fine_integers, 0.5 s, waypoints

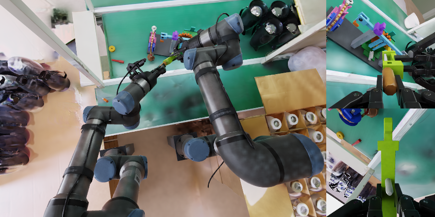R 487 -193 283, 5 66 -75, -79 -43 -43, 18. L 435 -121 304, 61 -61 -50, -5 -66 75, 19. Camera 140 -14 994, 13 -11 -99, -18 -98 8
48722,-19329,28332,-21865,11035,3509,1836,43452,-12137,30429,21793,2805,7649,1924

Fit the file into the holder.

48685,-19372,28255,-21877,11040,3516,3,42432,-11228,31131,21797,2807,7637,42
